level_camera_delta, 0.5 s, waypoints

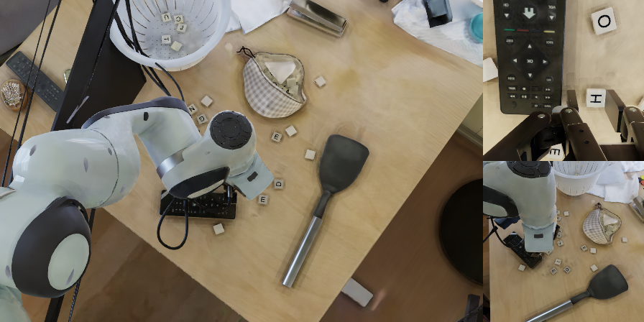R -28 1389 325, -2 100 -2, 1 2 100, 31. Camera 1421, 0 97 26, 100 0 0

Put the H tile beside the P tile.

R507515508501501498501
